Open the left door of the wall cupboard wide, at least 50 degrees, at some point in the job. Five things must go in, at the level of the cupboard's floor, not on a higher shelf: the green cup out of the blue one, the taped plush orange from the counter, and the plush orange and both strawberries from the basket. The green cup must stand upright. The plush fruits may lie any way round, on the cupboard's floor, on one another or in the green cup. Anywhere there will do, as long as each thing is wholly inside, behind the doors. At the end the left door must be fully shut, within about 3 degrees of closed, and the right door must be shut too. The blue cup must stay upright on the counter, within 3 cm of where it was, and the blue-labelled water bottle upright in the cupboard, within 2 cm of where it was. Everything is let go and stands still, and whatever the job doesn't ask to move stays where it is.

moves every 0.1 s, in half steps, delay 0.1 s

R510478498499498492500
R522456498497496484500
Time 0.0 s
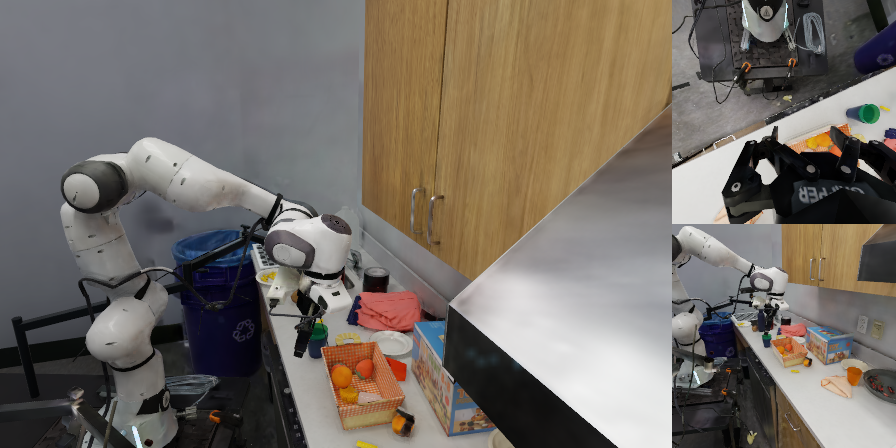C517 R481646473475595519512484598088e384541467

R544412496494492469500
R558372496492488455500
R566338494490484443500
R566320494487482437500
R566316494488480433500
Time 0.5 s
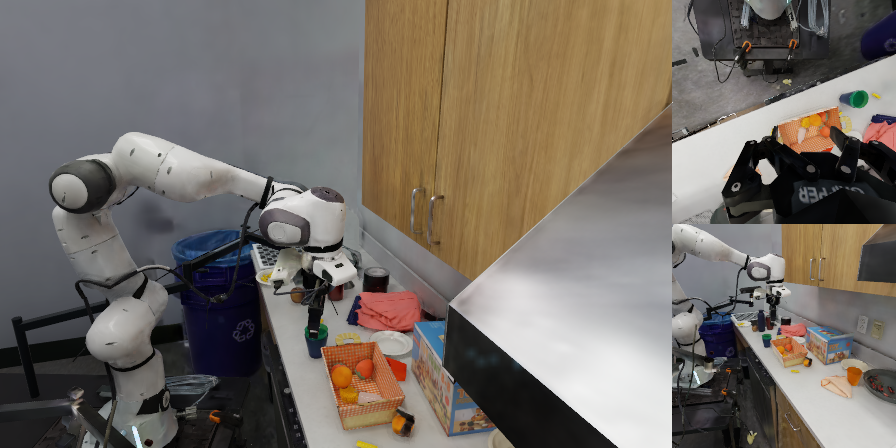C517 R490633473491598517507484598088e379541467

R566318494488480433500
R568322494490480435500
R570324493492480434500
R570324495494482434500
R571324497498482433500
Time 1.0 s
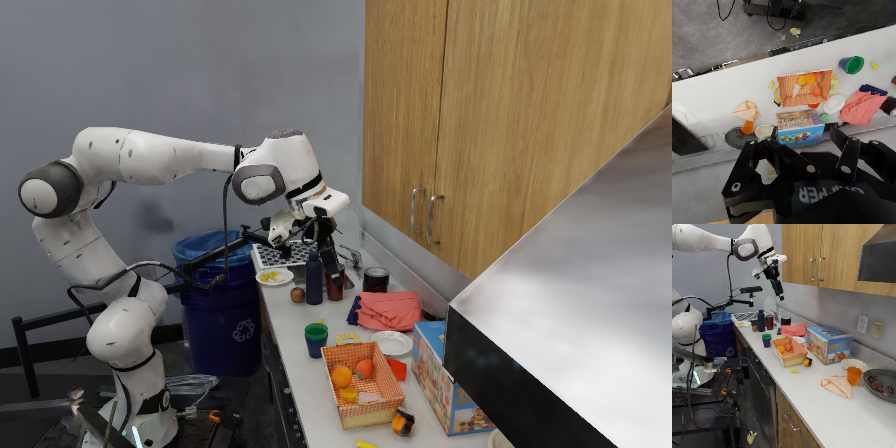C517 R506596472535593513489490599088e363543466

R567322502500482435500
R565320509504480434500
R559326514507482438500
R555334514509482439500
R543366513508486452500
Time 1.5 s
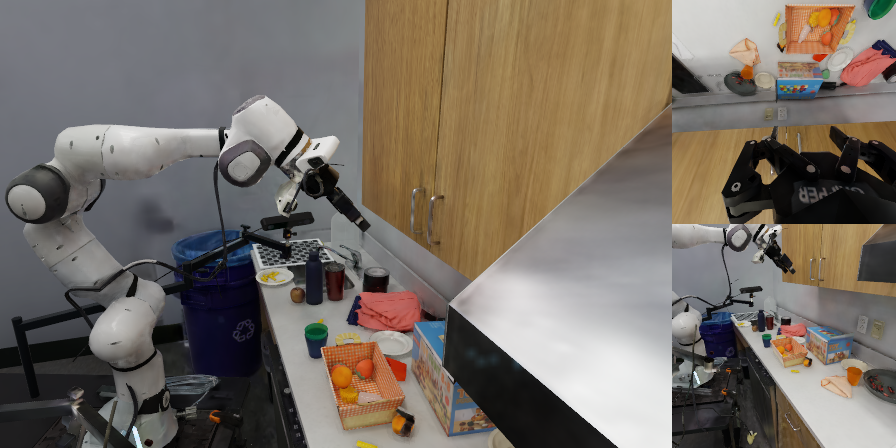C517 R520564471569571517478498597088e359544463

R533396512507488462500
R516434511504490477500
R508460511503492485500
R504476509503494491500
R501482508503496493500
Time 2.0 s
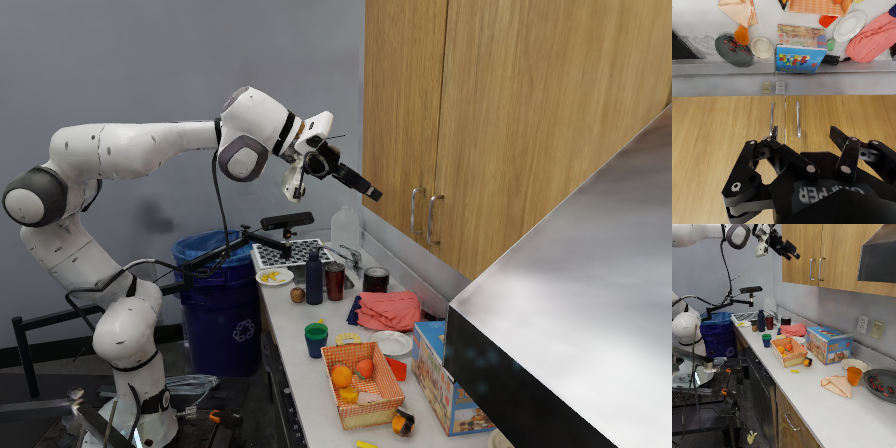C517 R525550472579557522473501596088e359544460

R501486508503496495500
R501486508503496495500
R499488506
R499492504
R498494502
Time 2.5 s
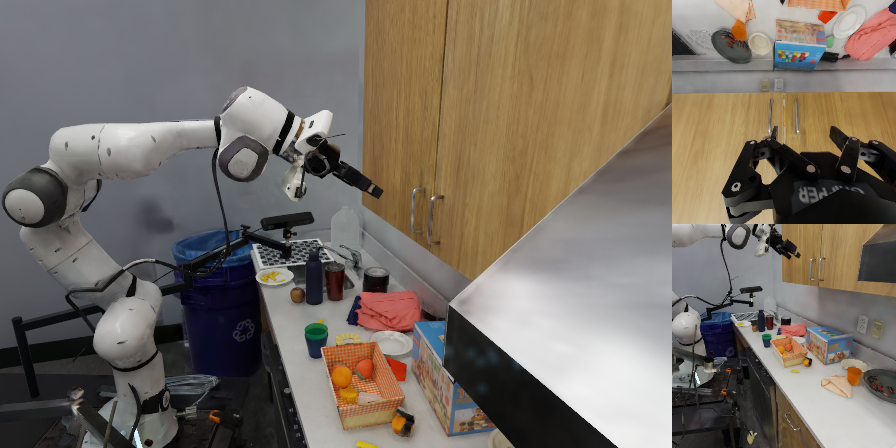C517 R525549472580555523472500596088e360544460

hold
hold
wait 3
R515510505
R534518510
R571538520500500500460
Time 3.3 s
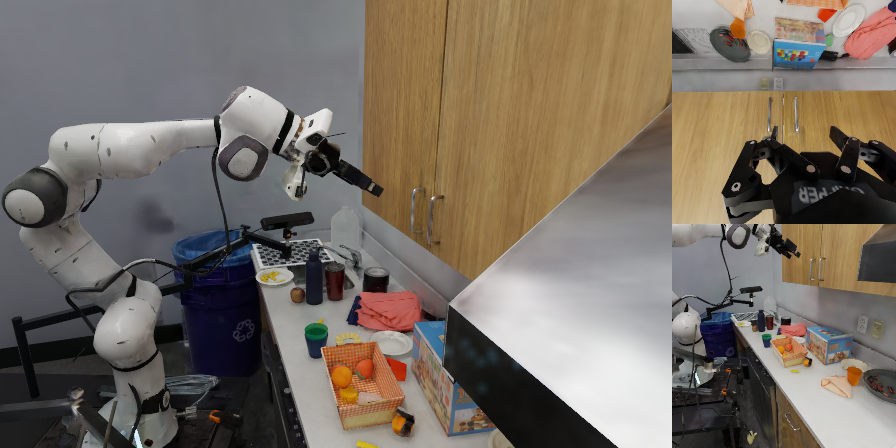C517 R526548473580554524471500596088e360544460

R604556526500500500460
R623568529498502502460
R631570529498502502473
R614554522498502502489
R593540518
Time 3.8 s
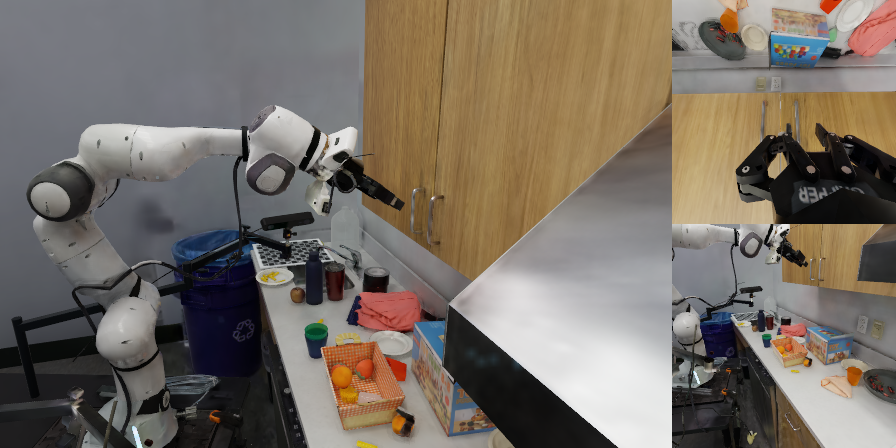C517 R540558478580554525471499596046e372542461

R560520507
R535506502
R518498499498500498460
R512498498500500498460
R510500498500500500460
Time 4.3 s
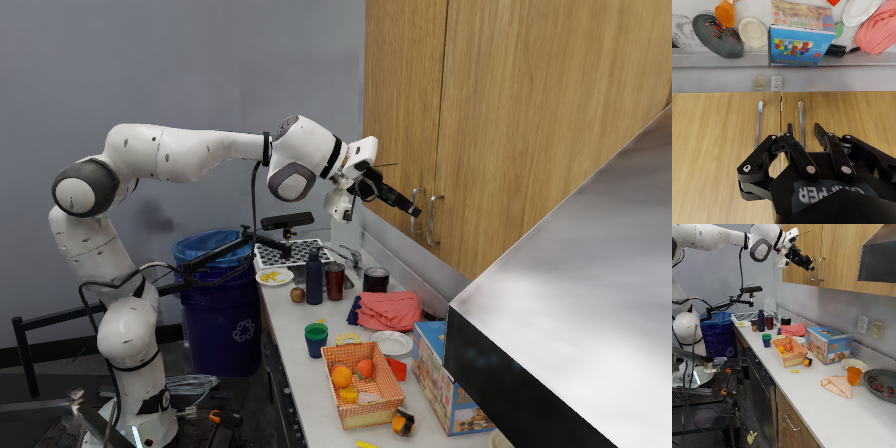C517 R548561480580554524471500596035e381541463

R510502498500500500474
R510504500498500500489
R510504500498500500491
R510504500498500500491
R510504500498500500491
R510504500
R510504500
R510504500
R510504500
R487504496498504500491
R466504492498506502491
R433504488498510502491
R399504484498514502491
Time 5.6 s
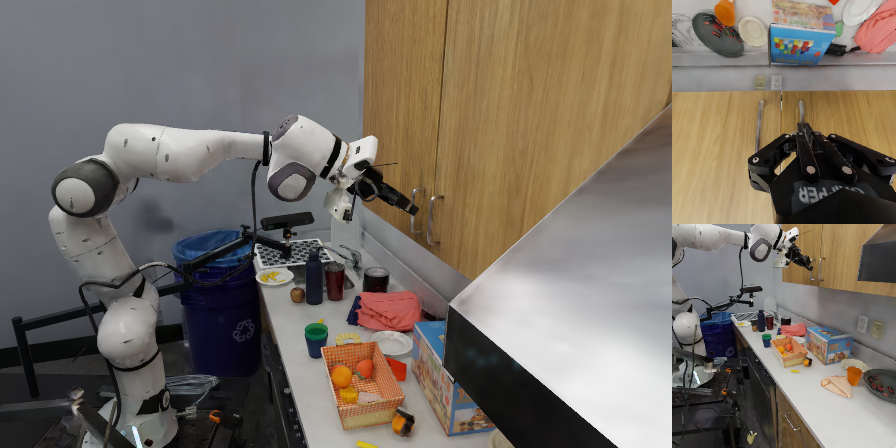C517 R548561480580554524471500596009e379541463

R355504484498520502491
R323504485498522502491
R298504496496526503491
R286504506496526503491
R282504521494526503491
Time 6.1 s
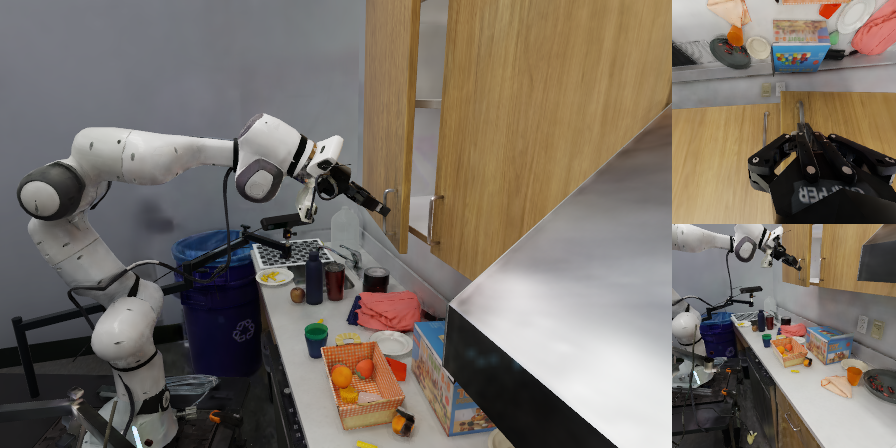C517 R529561478582555517481498598009e361545465

R284504533494526503491
R291504548494526501491
R299504559494528501491
R310504573494528499491
R318502582494528499491
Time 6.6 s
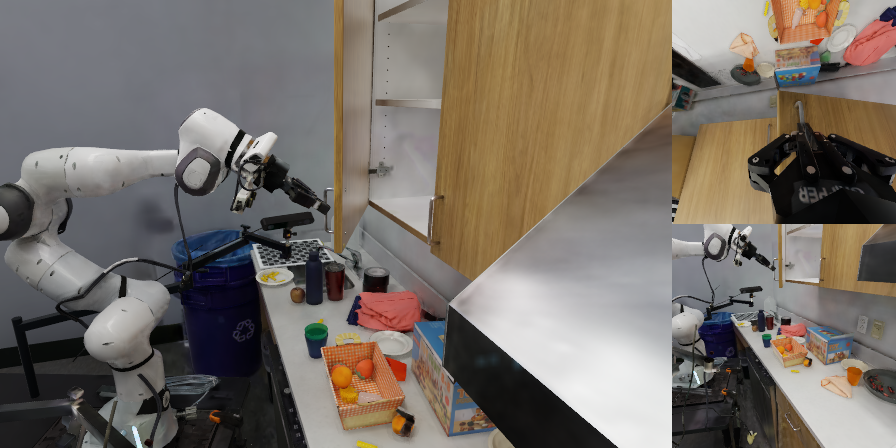C517 R498561482581558507493498600009e332559473

R328502594496528499491
R337504601495528497491
R351504610495528497491
R363504616495528497491
R374504622498528498491
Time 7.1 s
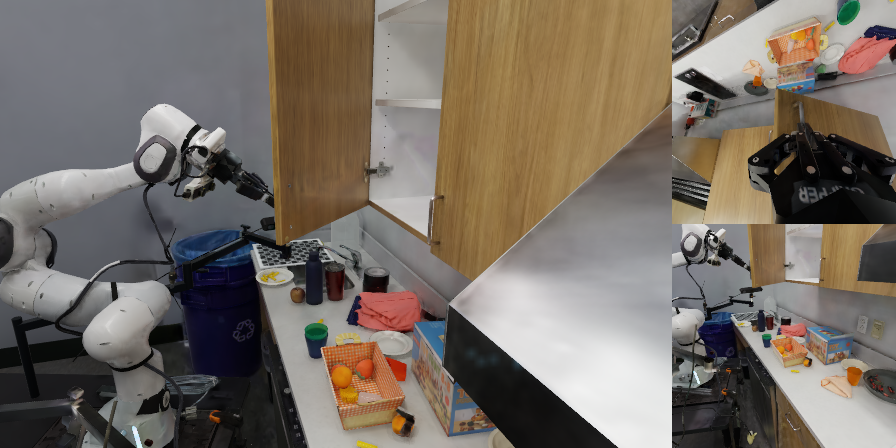C517 R464561499580560493509500600009e312584481

R383504629500528498491
R396504635502528500491
R405504639502528500491e505514538
R418504641502528500492e515494550
R428504643502530502492
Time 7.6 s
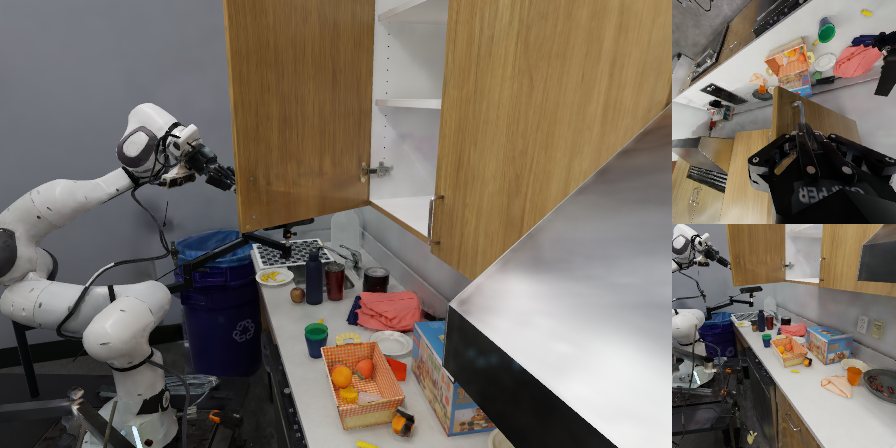C517 R441561524579559482522501598009e309595487

R442504643503532504492
R452504641501534506492
R464504641501536508491
R473504641501536508492
R483504631503534508492
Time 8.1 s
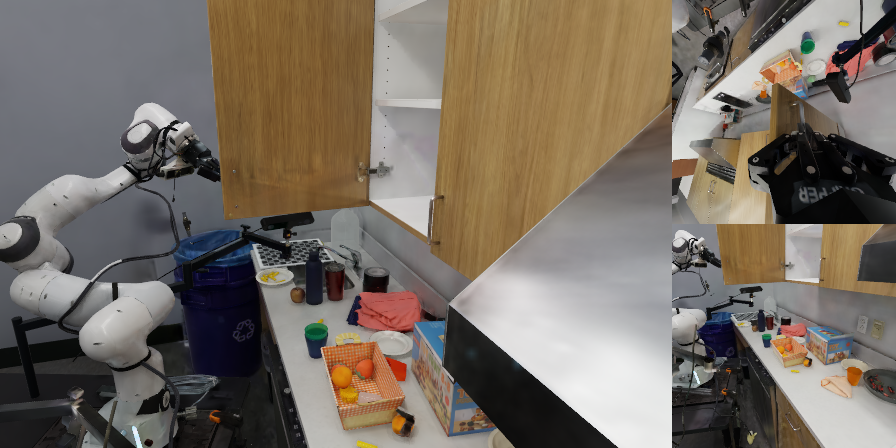C517 R428561553576559473534500594009e314592499

R491504619503530506492
R499504594503526506492
R503504575503524506492
R507504541505520503492
R509504517505516503492
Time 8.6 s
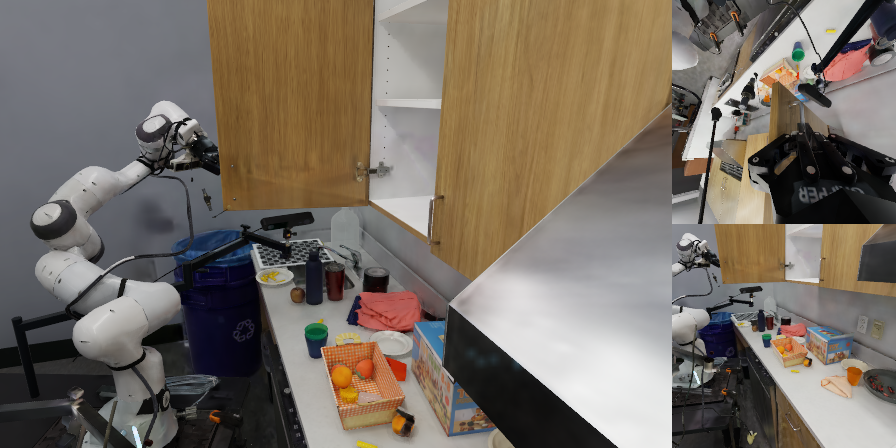C517 R425561574572560465543501590009e326588514

R510504498504512501531
R510506488504512501531
R510506486504512501531
R511506484504514501519
R513506483502512500507
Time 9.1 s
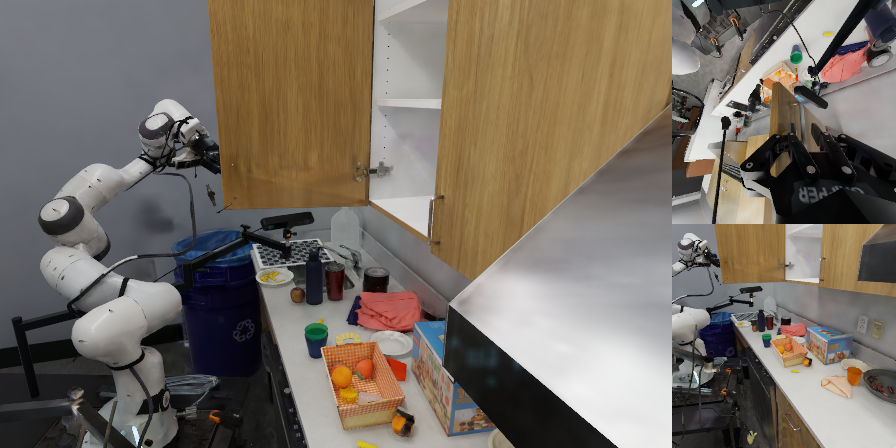C517 R425561577570561464545501589036e329586517

R514504487500510500500
R511504492500506498500
R507502495
hold
R497498496
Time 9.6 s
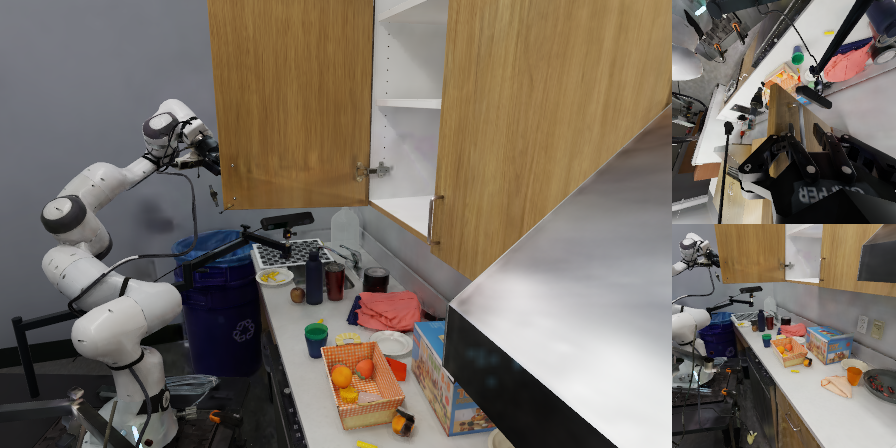C517 R426562576568563462549500587040e330585517

R497496496
R497496496
R497496496
R497496496
R497496496
R498498498
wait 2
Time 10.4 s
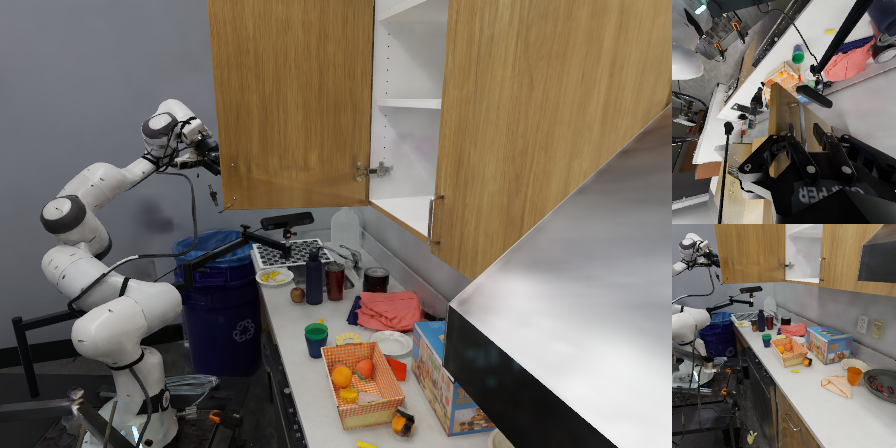C517 R426562576569562462549500587040e330585517

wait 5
R504500499
R504500499
R504500499
R504500499
R483496509
R461490521
R420482508500486502500
R383478493501472504500
R371482438501450508500
R374490387502432514500
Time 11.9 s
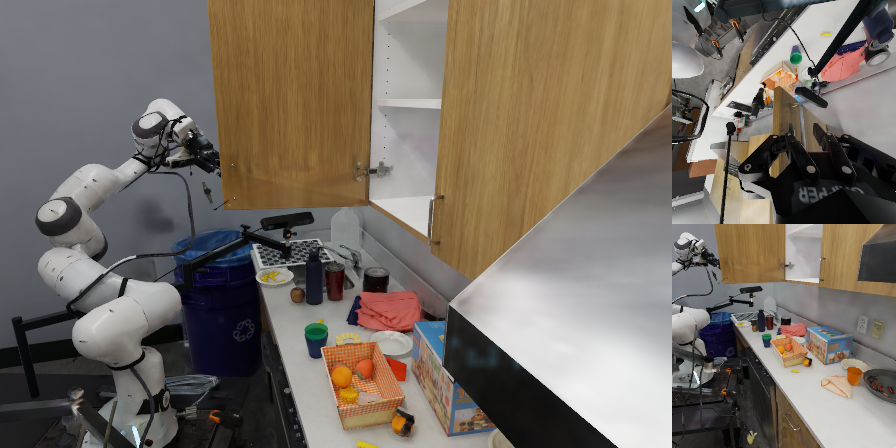C517 R417559577572560466543499590040e326586511

R407514344504422520500
R440540324505420528500
R500580331503432538500
R546608351500446547500
R590626388499466551540
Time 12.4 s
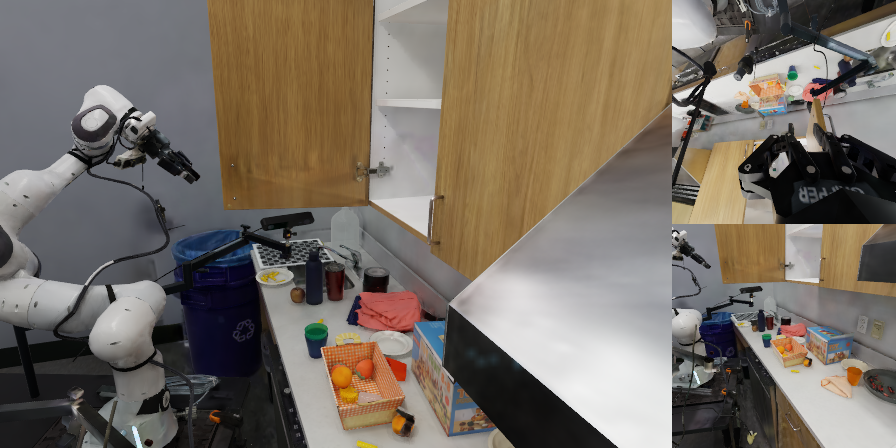C517 R401557552572569498504499600040e309589475

R613632419495480554540
R624632445495488552540
R623630463495490554534
R622628480499490551522e564394515
R620626487501490551509e577382523
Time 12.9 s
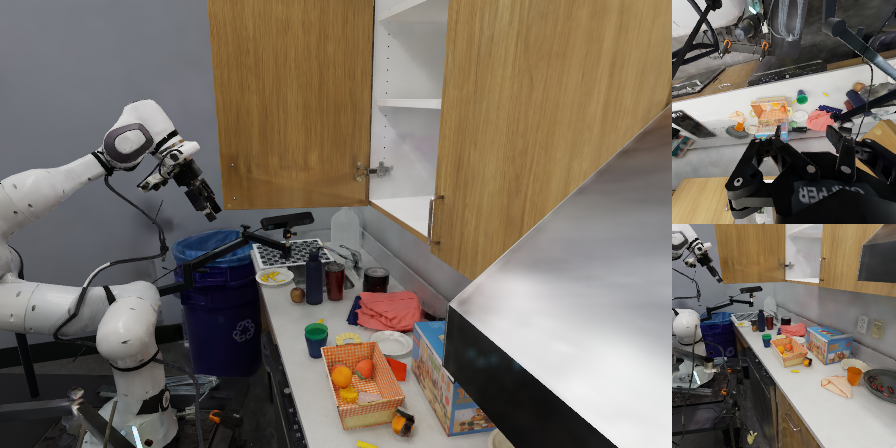C517 R424582528547588504491500600083e312583461

R619628497502488546500
R618628501502488542500
R617630507501488538500
R618630511502490534500
R620628513502490532500
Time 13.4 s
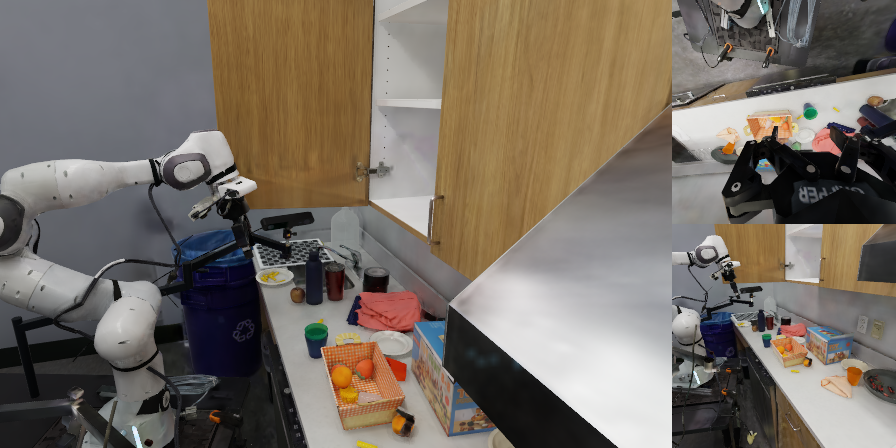C517 R447607521526597504487499599088e325565465

R624628510503490530500
R627626505503488528500
R630626501503488526500
R635624494502488524500
R638622487502490522500
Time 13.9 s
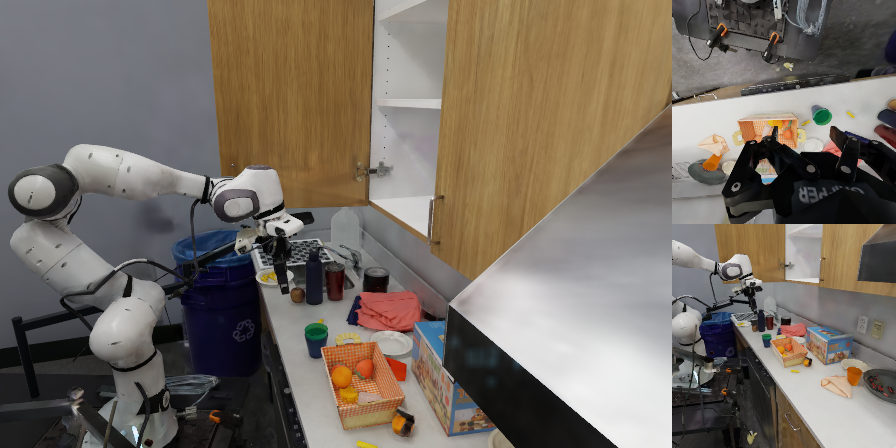C517 R470632517514599505483497598088e349549473

R643616482502490520500
R647614480502488520500
R649618479503488518500
R649622481505490517500
R625634494505492515500
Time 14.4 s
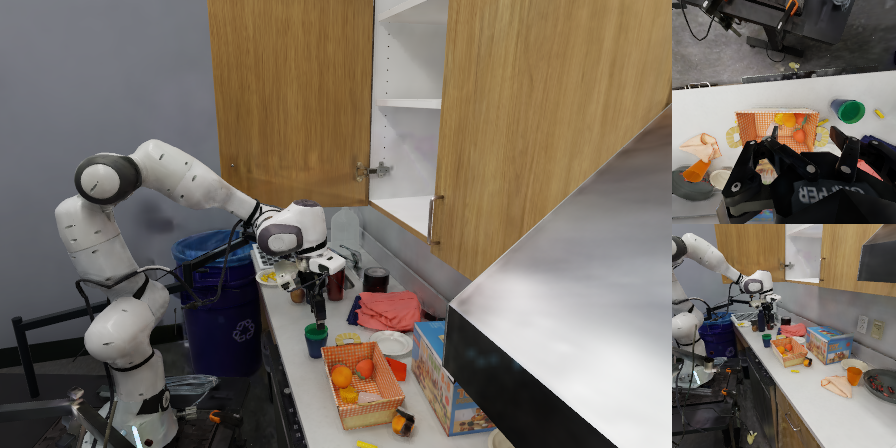C517 R493653507506600504478497598088e382541475

R600642504504492513500
R566626518504494509500
R540604527503496508500
R523562528503498506500
R517528527
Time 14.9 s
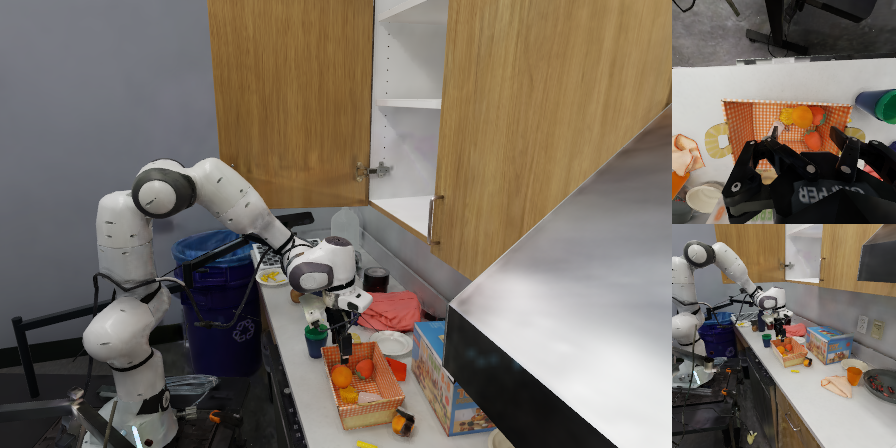C517 R506676504502600506475495597088e409545473

R514508524
R512502522
R510502523
R508504521
R508506521
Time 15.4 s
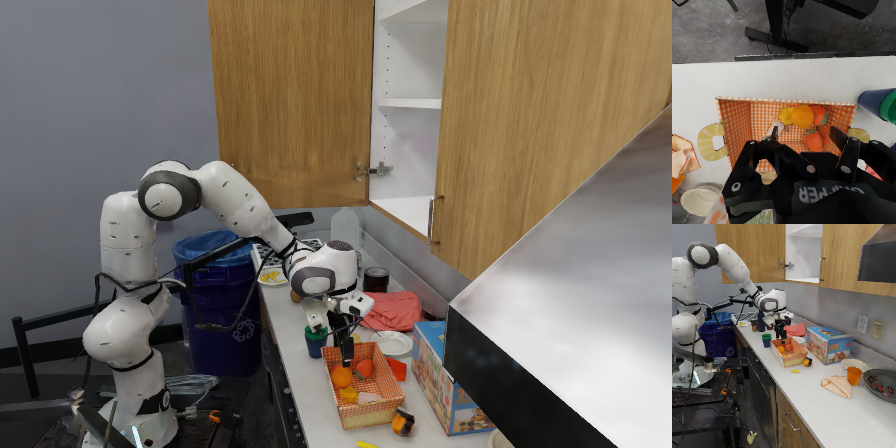C517 R508677505502600506475494597088e412546472

R503508518
R500508512
R499506506
hold
hold
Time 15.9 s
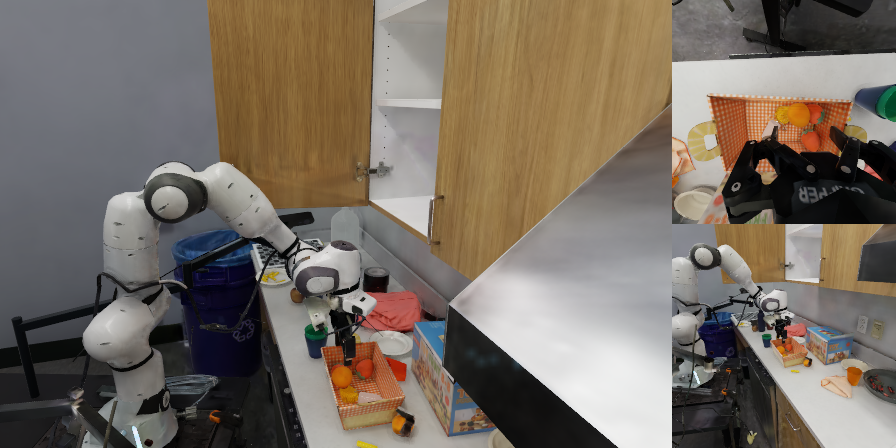C517 R508678507500600507475493597088e414547473

R497496496
R497496496
R497496496
R497496496
R497496496
R497496496
R497496496
R497496496
R497496496
R497496496
R497498496
R497498496
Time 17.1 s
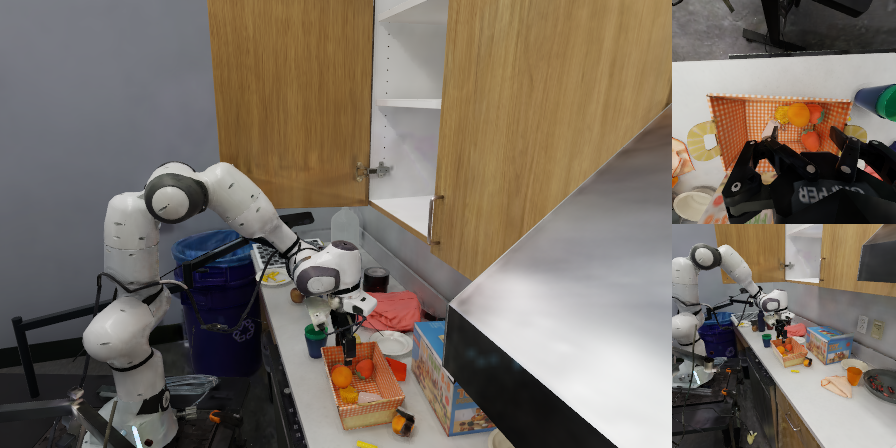C517 R509678507500600507475493597088e415547473

hold
R498502498
R498502498
R498502498
hold
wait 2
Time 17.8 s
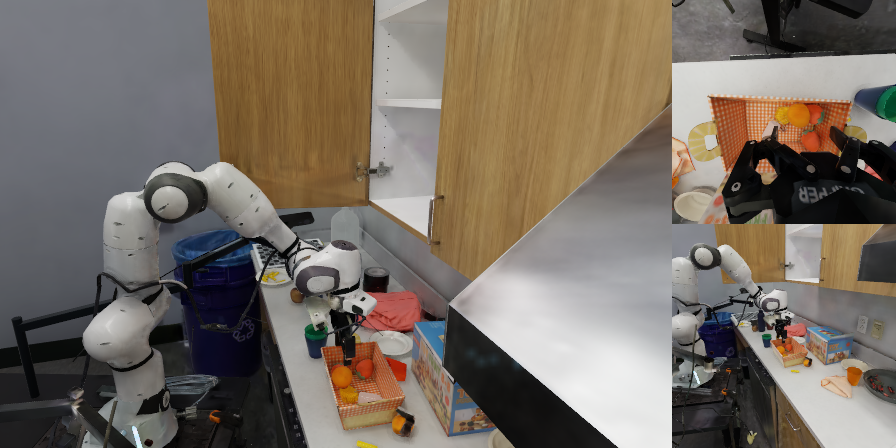C517 R508678507500600507475494597088e414547473

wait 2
R502518498510502500500
R501534496522504500500
R501574504525504502500
R505610515524502500500
R507618527518502501500
R511614537514500501500
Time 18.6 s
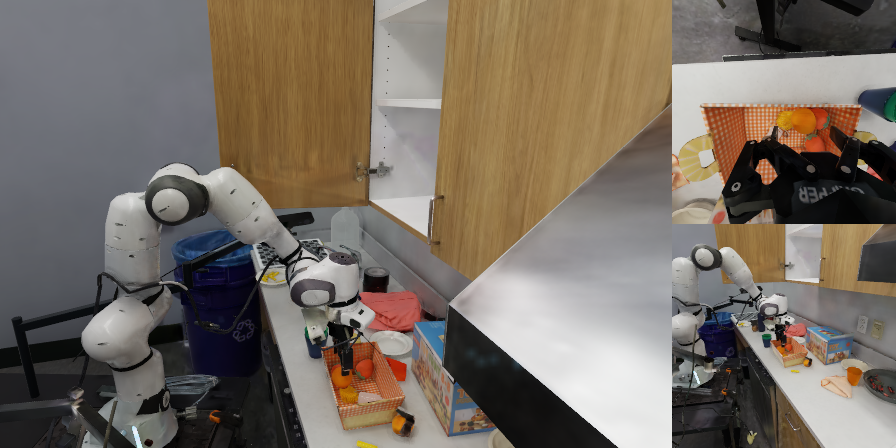C517 R507686505500599513477487597088e417548471

R512578534512500500500
R516546530510500500500
R517520525508500499500
R519506525506498499500
R518504523506498499460
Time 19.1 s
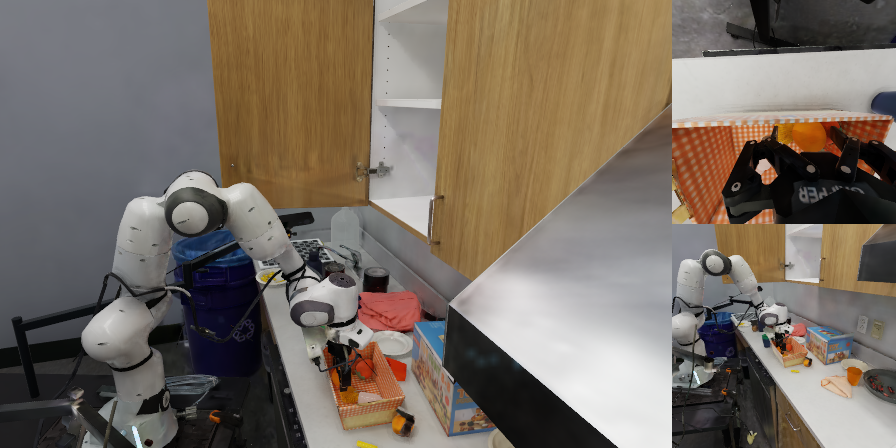C517 R506697506499599516478484596088e426553470

R516506523506498499460
R512508520506500499460
R509510515504500501460
R506510509504500499460
R503508504502500500460
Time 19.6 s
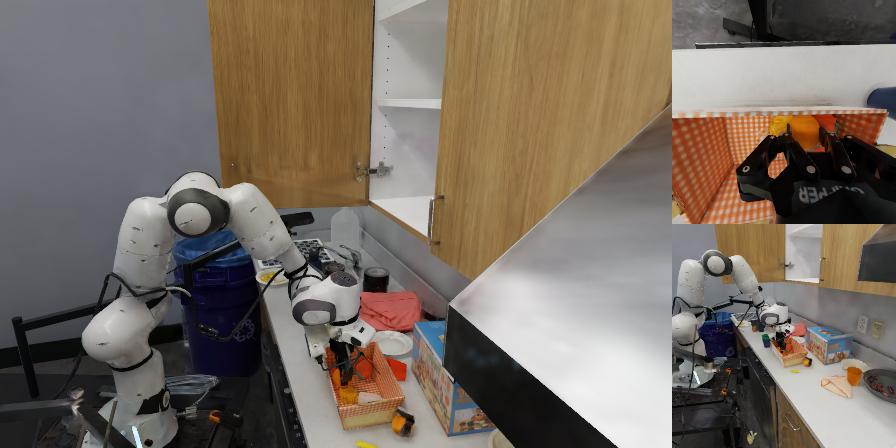C517 R508697509500598518477482596045e427553470

R502506500502500500460
R498504498500500500460
R498504498500500500460
R498504498
R498504498
R498504498
R498504498
R498504498
R498504498
R498504498
R498504498
R498504498
R498504498
R498504498
R498504498
R497482494
R496460491
R497414482
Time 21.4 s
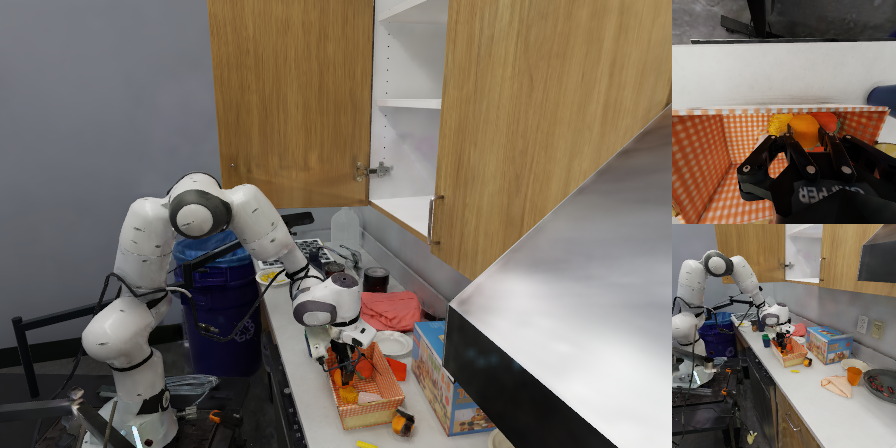C517 R509697509500598519477481596044e426553470

R495370474
R498328480497500494490
R500300488498500488490
R504296513498502476490
R510300533496502468490
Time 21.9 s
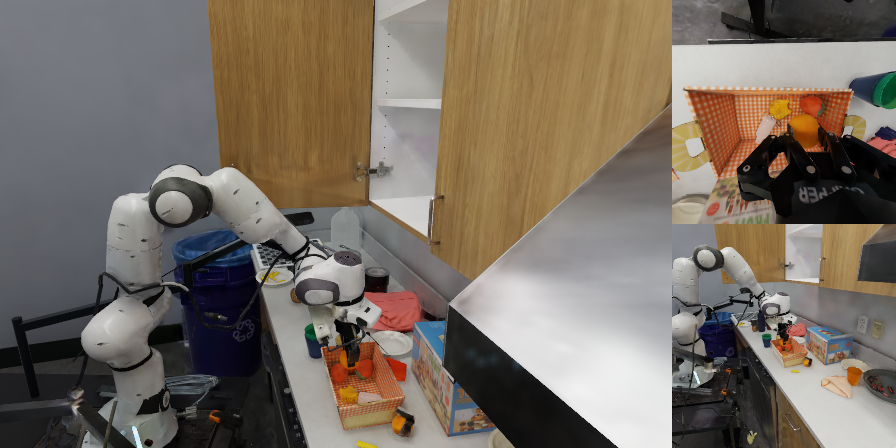C517 R513677509505598521477481595044e416548471

R512310543498500464490
R508318545497502462490
R510318543499504462490
R511316541499506462490
R511312539501506461490
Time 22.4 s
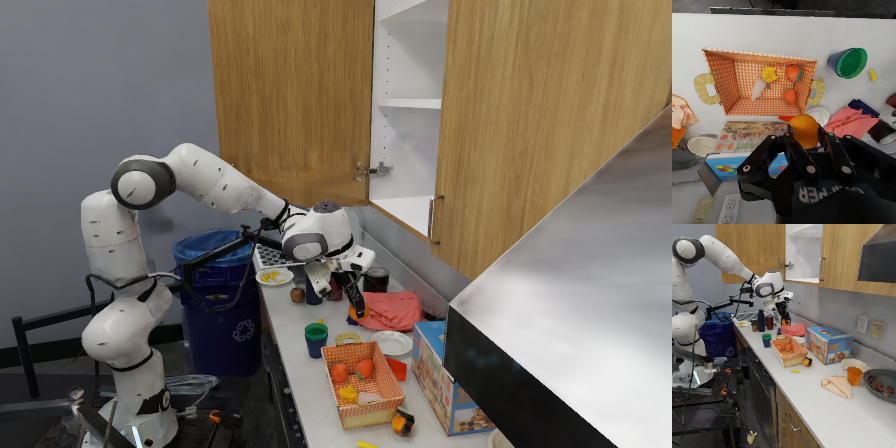C517 R519647518525594522471486595044e397542475

R510308535503506463490
R508308533503504463490
R508308531505504462490
R503308530505502462490
R499308531507498462490
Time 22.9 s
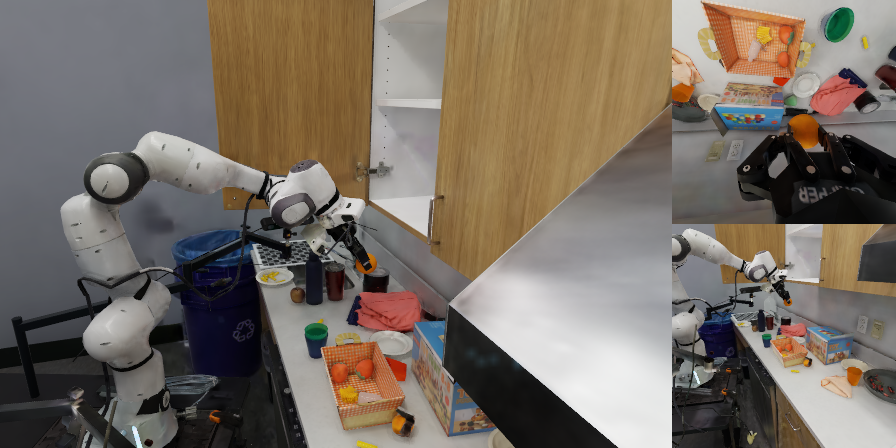C517 R525611527549583525467492594044e382541477

R491308528507494460490
R482306526508488456490
R491314530508482454490
R502322534510478453490
R544366551508482464490
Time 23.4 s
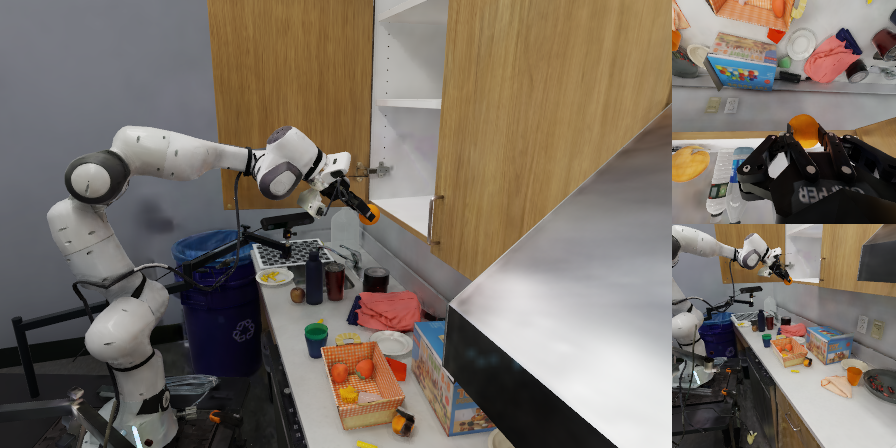C517 R527580534566567532460495592044e373542476

R583408566505486473490
R622454580503492485490
R650484589503494491490
R667498590
R672498585
